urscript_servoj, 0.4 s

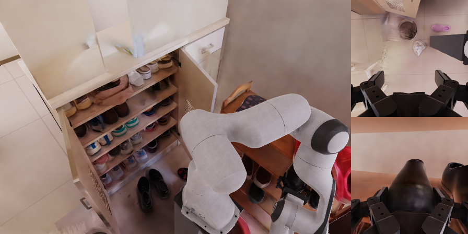R joints -111 79 -22 -116 137 69 142, -214 -763 -138, 27 -96 -7, -96 -27 0, 74. L joints 0 -40 1 -152 0 113 46, 337 305 314, 1 -1 -100, -100 2 -1, 85. Camera -192 0 862, 49 -45 -75, -68 -74 0
servoj([-1.9319, 1.3742, -0.3858, -2.0330, 2.3933, 1.2062, 2.4744]) # right
rq_move(34) # right
servoj([-0.0047, -0.6950, 0.0094, -2.6606, 0.0002, 1.9735, 0.8006]) # left
rq_move(0) # left

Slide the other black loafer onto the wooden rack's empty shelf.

servoj([-1.9337, 1.3805, -0.3890, -2.0232, 2.3921, 1.2045, 2.4780]) # right
rq_move(0) # right
